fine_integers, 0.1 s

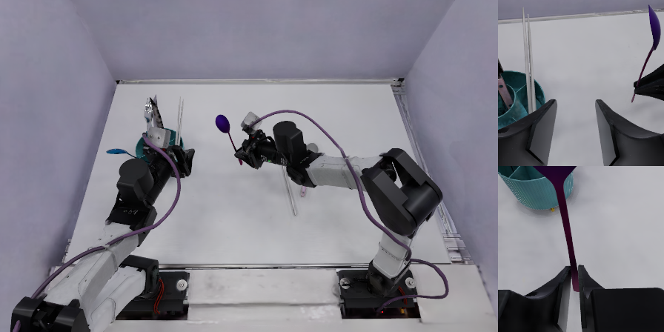R 356 68 121, 42 85 -31, 89 -45 -2, 7. L 320 215 195, 94 -33 -12, -31 -94 15, 46. Camera -110 43 857, 50 -1 -87, -1 -100 0
35587,6786,12101,-18250,-10972,-13076,738,32032,21519,19539,21255,-2024,18418,4554

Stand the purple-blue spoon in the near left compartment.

36756,11533,15304,-16530,-9876,-14760,0,32134,18043,21570,19149,-5353,18450,4594
